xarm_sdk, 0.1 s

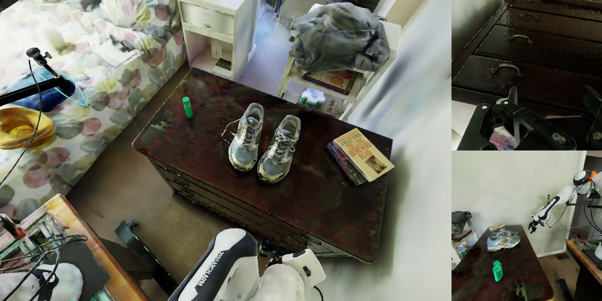R 537 -425 -13, 52 1 -85, -34 92 -20, 89. Camera 378 -298 709, 35 30 -89, 66 -75 1
arm.set_servo_cartesian([537.4, -425.2, -13.0, -166.7, 28.9, -153.4])
arm.set_gripper_position(847)

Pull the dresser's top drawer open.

arm.set_servo_cartesian([545.8, -458.3, -4.9, -161.3, 34.7, -153.0])
